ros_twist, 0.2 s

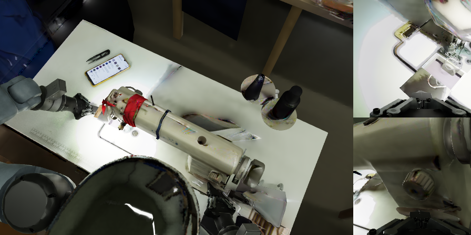R 266 -36 90, 63 61 -47, 45 -79 -42, 0. L 335 425 10, 42 -47 -78, -74 -67 0, 0. Camera 30 -53 1089, 35 19 -91, 48 -88 0

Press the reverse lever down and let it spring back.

right_twist: {linear: {x: -0.080, y: -0.075, z: 0.076}, angular: {x: 0.30, y: 0.26, z: 0.04}}
right_gripper: {position: 0.000}
left_twist: {linear: {x: -0.001, y: -0.006, z: 0.000}, angular: {x: 0.00, y: 0.00, z: 0.00}}
left_gripper: {position: 0.000}
